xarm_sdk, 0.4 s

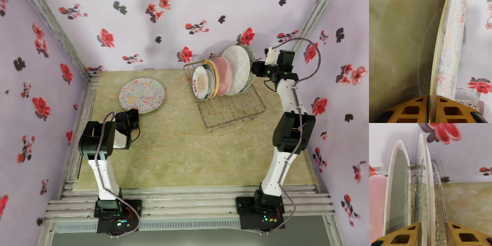R 602 -337 209, 79 33 -51, 19 -93 -31, 20. L 478 264 21, 91 -15 -39, 39 -7 92, 4. Camera -109 6 982, 47 0 -88, -2 -100 -2
right.set_servo_cartesian([602.3, -337.0, 209.3, -148.4, -53.2, -14.7])
right.set_gripper_position(181)
left.set_servo_cartesian([477.8, 264.1, 21.5, 113.2, -0.2, 80.2])
left.set_gripper_position(38)

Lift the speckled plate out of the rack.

right.set_servo_cartesian([602.3, -334.3, 211.4, -155.1, -53.2, -15.0])
right.set_gripper_position(0)
left.set_servo_cartesian([478.2, 263.9, 30.3, 119.7, -0.1, 80.2])
left.set_gripper_position(143)
